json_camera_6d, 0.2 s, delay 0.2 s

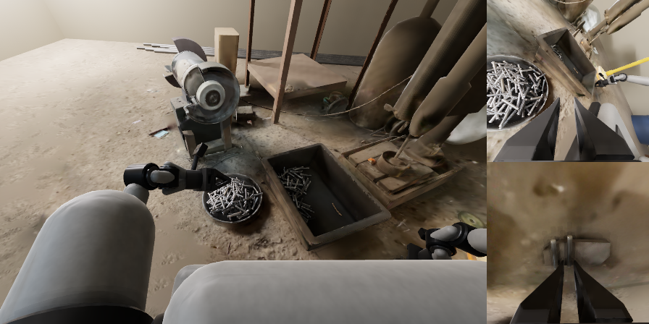R 554 356 657, 1 69 72, 85 38 -37, 15. L -56 60 639, 83 8 55, 56 -13 -82, 23. Base. Camera 748, 0 -69 -72
{"right": {"position": [0.554, 0.356, 0.657], "rotation": [0.525, -0.615, 0.588, 0.851, 0.375, -0.368], "gripper": 0.015}, "left": {"position": [-0.056, 0.060, 0.639], "rotation": [-0.004, -0.989, 0.149, 0.555, -0.126, -0.822], "gripper": 0.023}, "base": [0.000, 0.000, 0.000]}

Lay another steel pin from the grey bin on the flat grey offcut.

{"right": {"position": [0.548, 0.357, 0.654], "rotation": [0.526, -0.608, 0.595, 0.851, 0.384, -0.359], "gripper": 0.016}, "left": {"position": [-0.057, 0.060, 0.639], "rotation": [-0.003, -0.989, 0.149, 0.557, -0.125, -0.821], "gripper": 0.024}, "base": [0.000, 0.000, 0.000]}
